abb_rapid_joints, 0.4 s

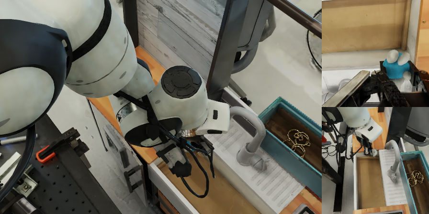R joints 7 50 -5 -116 21 175 -17, 597 -17 187, 17 -3 -99, 0 100 -3, 37. Camera 306 -251 1033, 30 38 -87, 79 -61 0
MoveAbsJ [7.0,50.3,-5.4,-115.9,20.9,175.2,-16.7], vmax, fine, tool0;
g_MoveTo 36.5;

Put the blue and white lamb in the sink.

MoveAbsJ [-1.3,48.5,-4.3,-115.4,18.3,168.9,-23.4], vmax, fine, tool0;
g_MoveTo 0.2;
